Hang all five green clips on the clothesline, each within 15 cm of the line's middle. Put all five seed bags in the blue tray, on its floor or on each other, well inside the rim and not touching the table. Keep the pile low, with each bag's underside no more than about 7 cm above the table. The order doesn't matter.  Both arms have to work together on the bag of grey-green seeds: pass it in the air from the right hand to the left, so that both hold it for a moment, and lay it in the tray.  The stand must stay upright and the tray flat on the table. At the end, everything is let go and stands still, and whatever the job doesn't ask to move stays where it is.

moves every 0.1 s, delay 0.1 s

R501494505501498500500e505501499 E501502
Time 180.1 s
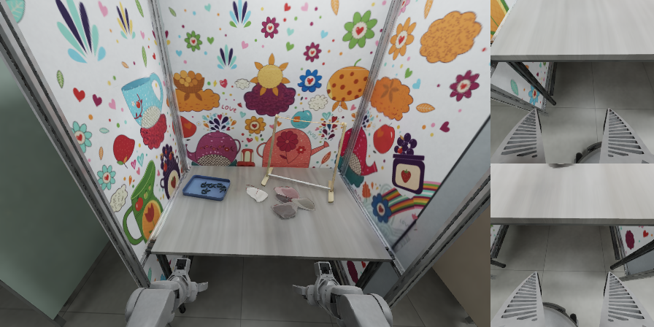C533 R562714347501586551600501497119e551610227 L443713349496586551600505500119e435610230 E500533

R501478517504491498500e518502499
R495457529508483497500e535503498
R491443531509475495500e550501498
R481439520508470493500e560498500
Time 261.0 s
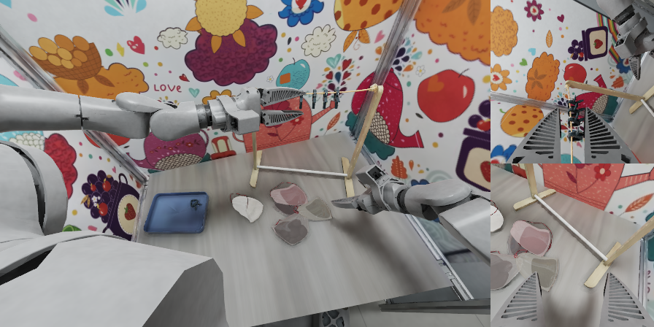C553 R565671341481583553584486553119e589596215 L522590367592524531488593464044e393511307 E515554

L441612514490494528500e506510510
L422624507488494531500e507513512
L405627498485494533500e508516513
L391623487484494535500e509518512
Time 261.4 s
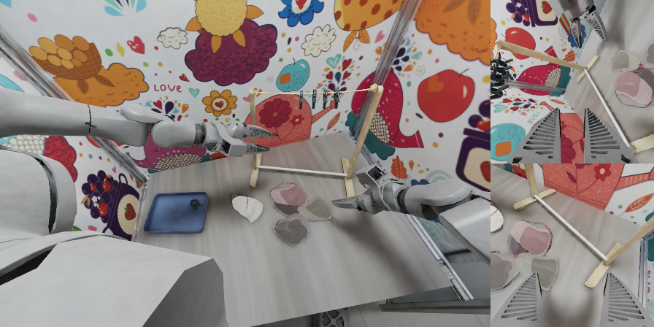C553 R565671341481583553584486553119e589596215 L496635372572562530456575450044e395515310 E515554

L382612477483493535500e508519511
L379595468483493533500e508520510
L383577462483493531500e508520509
L394557462485494527500e507519508
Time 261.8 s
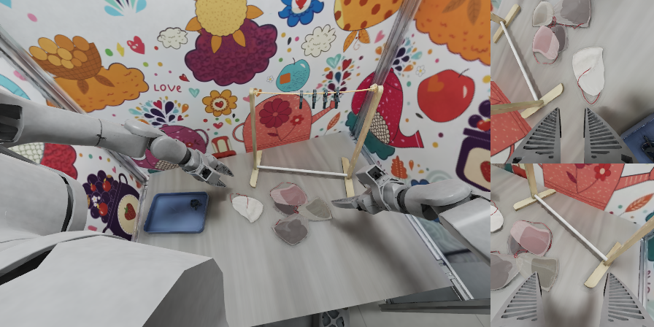C553 R565671341481583553584486553119e589596215 L448677363531594516434534432044e398522315 E515554

L411540463487495522500e506516506
L433526471490496517500e505513504
L461514482494497510500e503508502
L484507491498498504500e501504500
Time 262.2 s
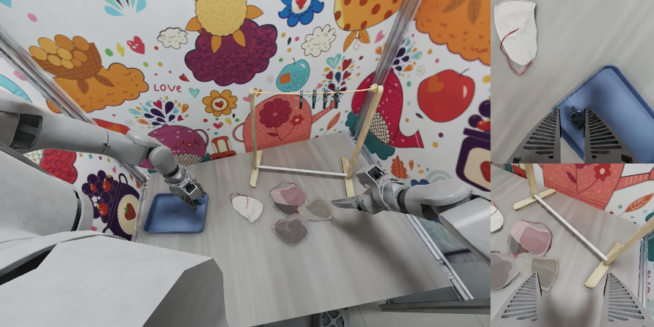C553 R565671341481583553584486553119e589596215 L416691350503600501433503426044e400527317 E515554

L495502498
L498501499
hold
hold
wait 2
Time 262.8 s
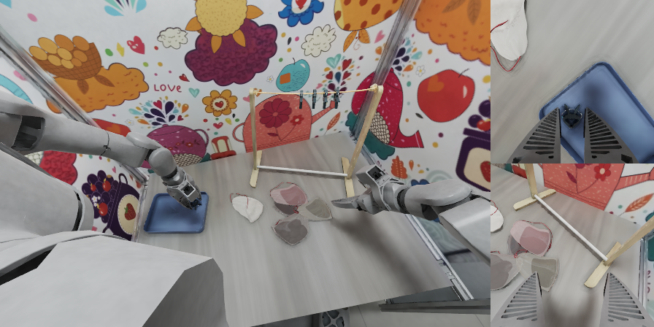C553 R565671341481583553584486553119e589596215 L414692349501600501434501425044e401528317 E515554

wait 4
L501506500500501500500
L501512501500503500500
L502514503500504500500
L502511501
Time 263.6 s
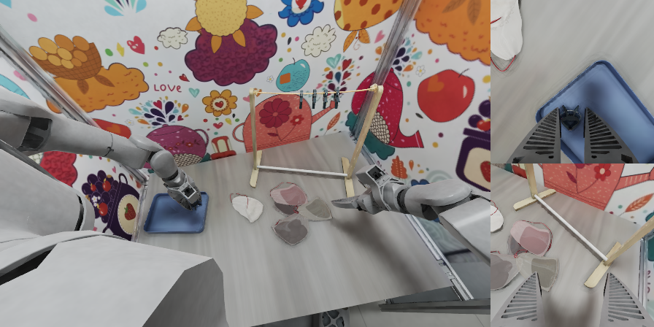C553 R565671341481583553584486553119e589596215 L413696349500600500432500427044e403531319 E515554

L502512500
L502513501
L502514501
L503511501
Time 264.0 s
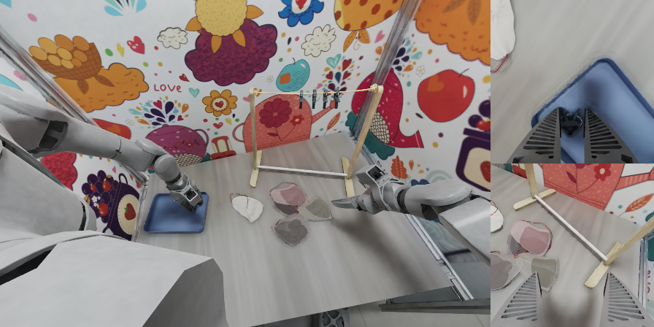C553 R565671341481583553584486553119e589596215 L413700349500600500432500427044e405534321 E515554

L503506500
L503501501
L502499503501501499479
L502499504501501499479
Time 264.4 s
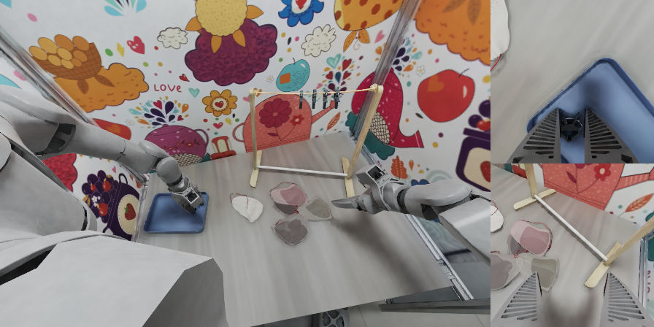C553 R565671341481583553584486553119e589596215 L413703348500600500432499427038e407536321 E515554

L502499503501500499490
L502499503
L501499502
L502499502
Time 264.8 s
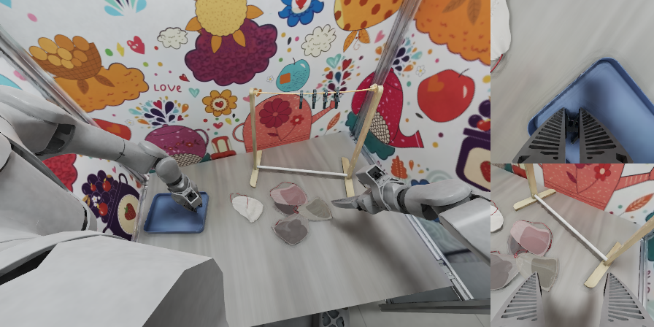C553 R565671341481583553584486553119e589596215 L413702349500600500432500427023e407536321 E515554

L501499502
L501499502
L501494501500500500494
L500488501500500500494
L498488499
L497487499500500501481
L496486498499500501481
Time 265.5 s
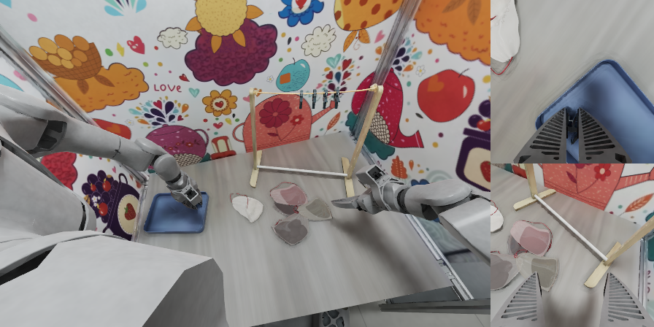C553 R565671341481583553584486553119e589596215 L415699349501600501431502427013e405533320 E515554

L497484499499500501493
L498484498500500501493
L498485498500500501493
L497491499e500491500
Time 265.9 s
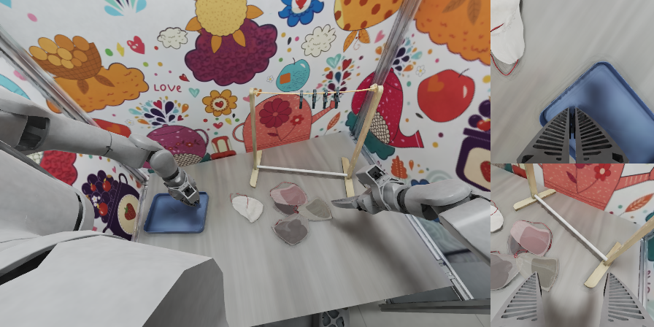C553 R565671341481583553584486553119e589596215 L415693349501600501431501428007e402528318 E515554

L497496500499511501493e507494506
L502497505500524500494
L501499502500528500493
L501499500500528500494
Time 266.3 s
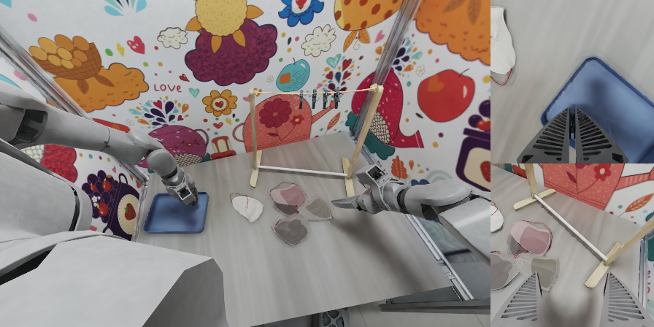C553 R565671341481583553584486553119e589596215 L414691349500600500417500445007e403526319 E515554

L501499500500516500494
L501499500499504500494
hold
Le497501497
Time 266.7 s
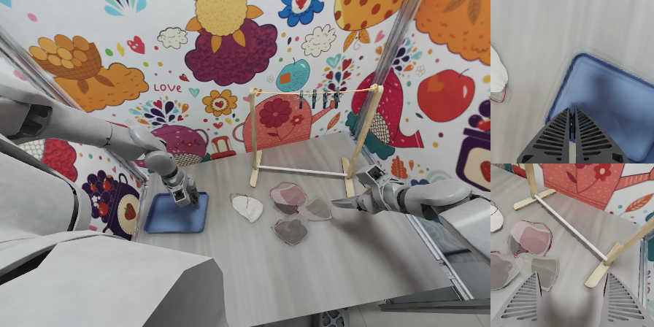C553 R565671341481583553584486553119e589596215 L414691349500600500408500462007e405526321 E515554

Le497501497
L494502493
L496501497
hold
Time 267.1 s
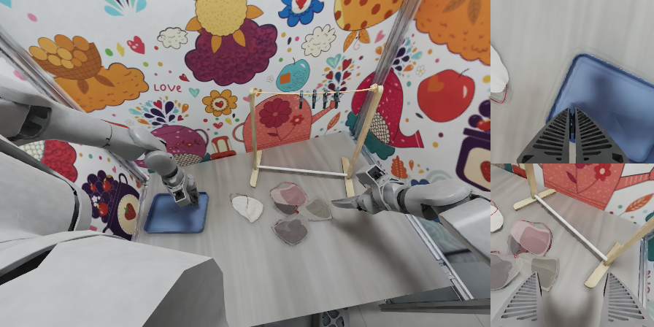C553 R565671341481583553584486553119e589596215 L414691349500600500408500462007e404526320 E515554

hold
L509498501501500497494e497499497
L536491506503499490494e495495496
L574479514505497479494e494490495
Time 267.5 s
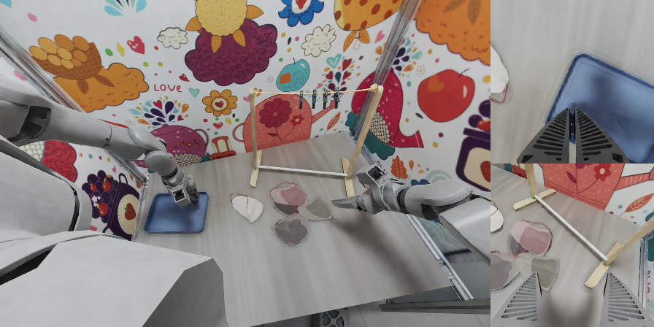C553 R565671341481583553584486553119e589596215 L419690349505600501408505461007e403525320 E515554

L605461523507496470494e493486493
L625439528508496464494e491483491
L636415530510495460494e490482489
L582441521507497475494e493488493
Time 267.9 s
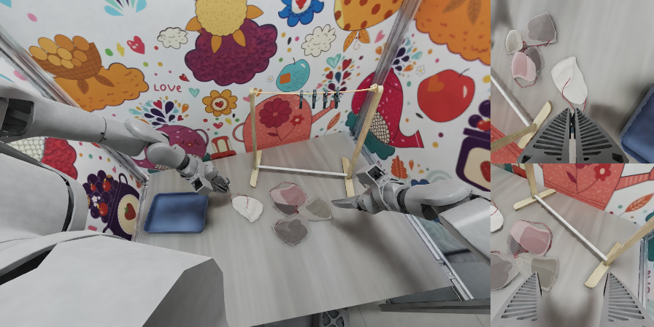C553 R565671341481583553584486553119e589596215 L460673356544589510421544458007e401521317 E515554

L577426522507496474494e493489492
L601388525509495462494e491486488
L569417518507497474494e494490492
L555415514506497476494e494491491
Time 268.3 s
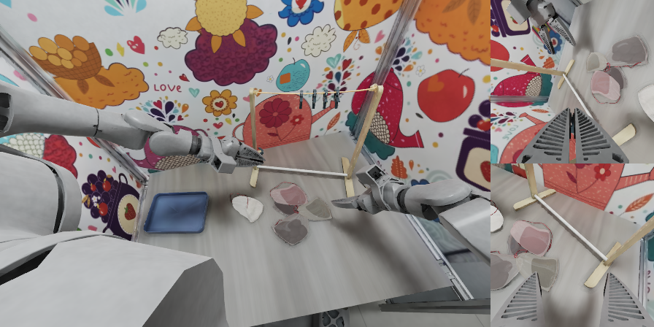C553 R565671341481583553584486553119e589596215 L495640364576562521449576460007e398516314 E515554

L563386515507495468494e492490489
L557376514507496467494e492490488
L536400509506497474494e494493491
L519437505504498484494e496495494
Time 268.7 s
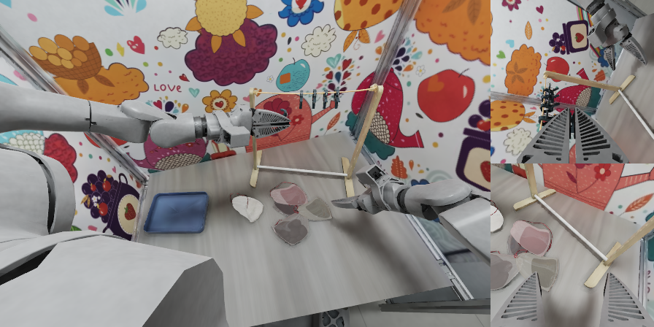C553 R565671341481583553584486553119e589596215 L517600368592527529484592464007e395512311 E515554

L508472502502499493494e498497497
L502489502
L501494501
L501494501
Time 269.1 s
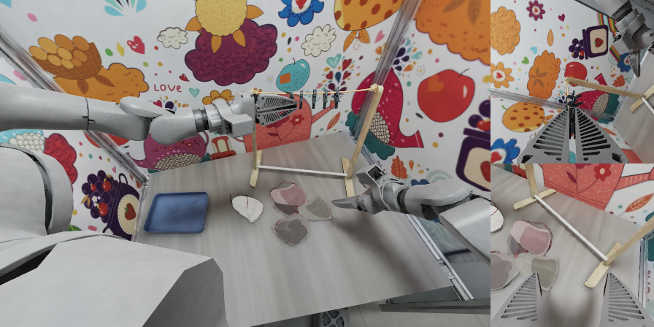C553 R565671341481583553584486553119e589596215 L520590369594518530493594466007e395512309 E515554

L501494501
L501495501
L500496501
L500498501
L500498501
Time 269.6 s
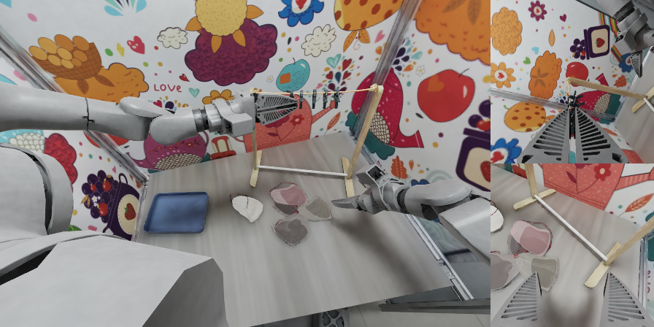C553 R565671341481583553584486553119e589596215 L520589369594517531494594466007e395512310 E515554

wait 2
L501501506
L502502511
L501507512
L501508508499501501494
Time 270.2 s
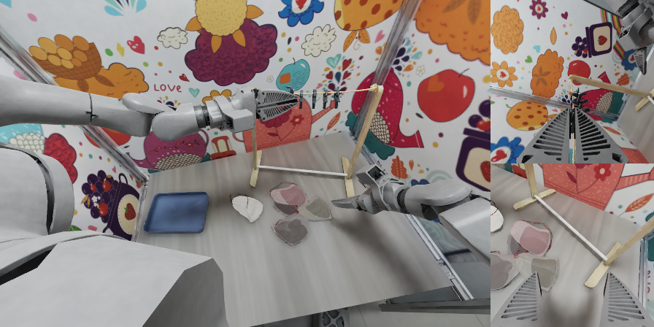C553 R565671341481583553584486553119e589596215 L521588373594516531495594467006e397511312 E515554

L501508508
L501507510
L501507511
L501507508499501501494
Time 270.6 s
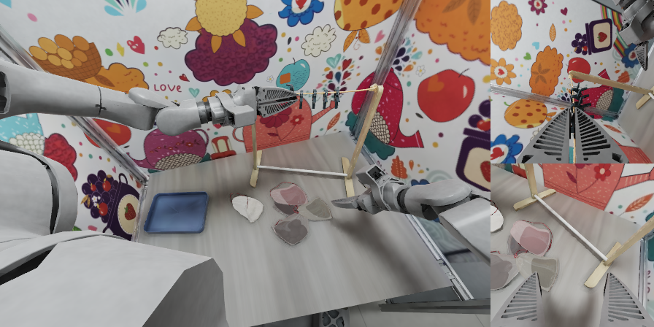C553 R565671341481583553584486553119e589596215 L521589378594516530494594467006e401510316 E515554

L501505503
L500503500
L500502499499500500517
L499502499500500500517
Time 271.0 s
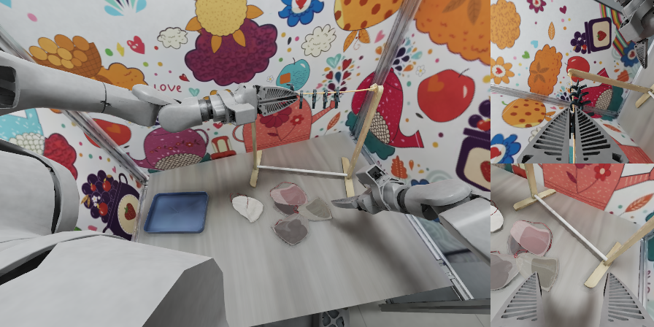C553 R565671341481583553584486553119e589596215 L521590379594517530493594467008e403510318 E515554

L499503498500501500513
L499503499
L500502499
hold
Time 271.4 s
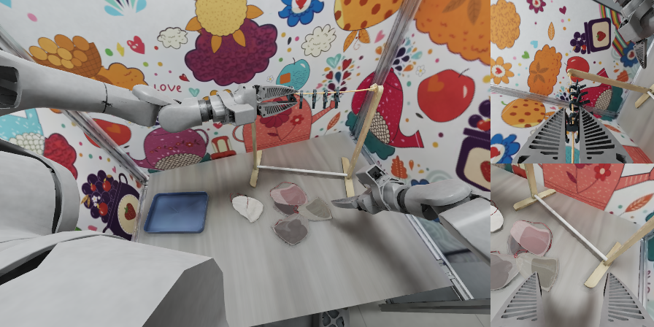C553 R565671341481583553584486553119e589596215 L521591379594517529493594467023e403511319 E515554

hold
L500500499500500500523
L500500499500500500523
L500500499500500500511
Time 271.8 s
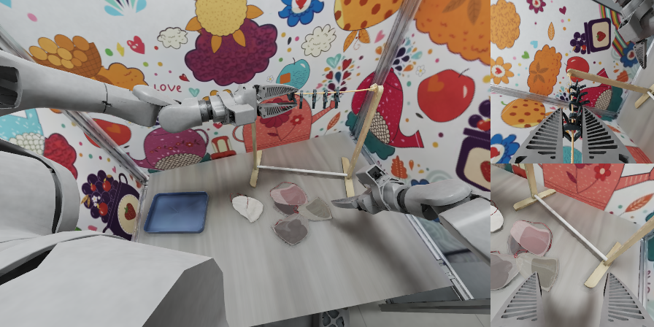C553 R565671341481583553584486553119e589596215 L521591379594517529493594467038e403511319 E515554

hold
hold
hold
hold
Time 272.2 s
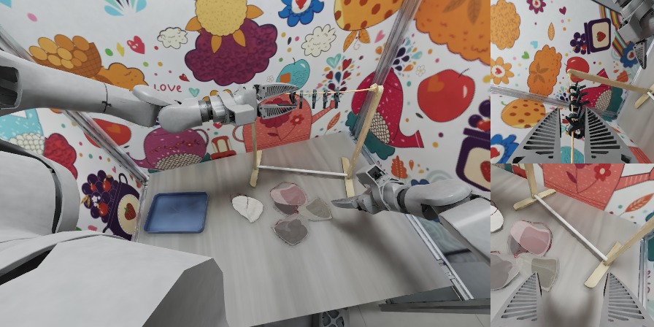C553 R565671341481583553584486553119e589596215 L521591379594517529493594467044e403511318 E515554

hold
L497498495
L495496491
L495494490
L495495491
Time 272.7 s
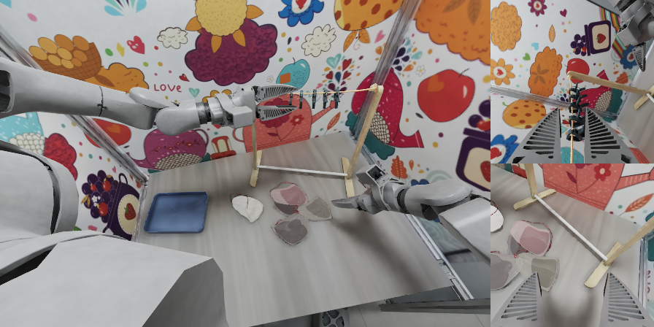C553 R565671341481583553584486553119e589596215 L520590376594516529494594467044e401511316 E515554

L495495492
L495496493
L496497494
L497497494
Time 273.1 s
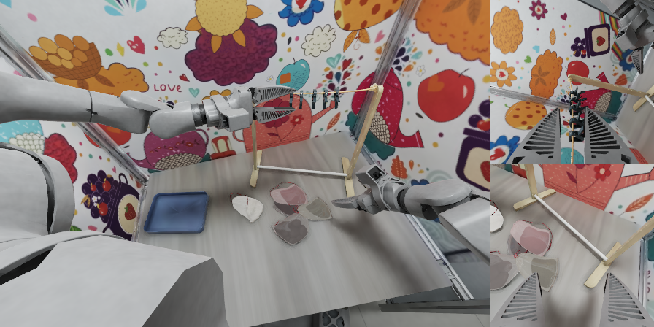C553 R565671341481583553584486553119e589596215 L518588373594516529494594467044e397511312 E515554

L498499496
L497494497
L497491495
L497485494
